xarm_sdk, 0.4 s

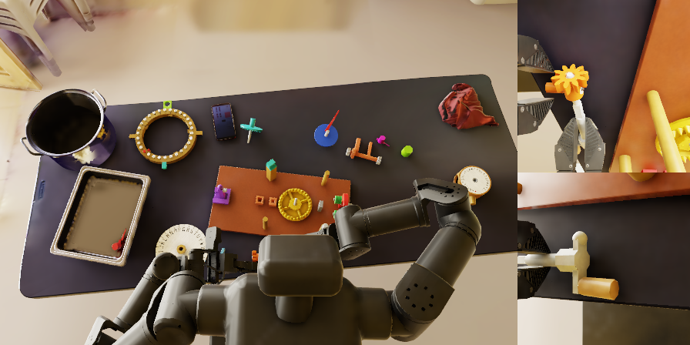R 201 -2 22, -1 55 -84, -100 -1 0, 15. L 162 88 26, 2 -66 -75, -3 -75 66, 32. Camera -47 52 1351, 39 2 -92, 1 -100 -2
right.set_servo_cartesian([201.3, -2.5, 22.2, 179.8, 33.1, -89.8])
right.set_gripper_position(118)
left.set_servo_cartesian([162.2, 88.2, 25.6, 138.7, -2.0, -0.2])
left.set_gripper_position(252)

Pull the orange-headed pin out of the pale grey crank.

right.set_servo_cartesian([201.5, -2.7, 22.4, 179.8, 33.0, -89.6])
right.set_gripper_position(0)
left.set_servo_cartesian([162.4, 84.5, 25.5, 138.6, -1.5, -0.2])
left.set_gripper_position(187)
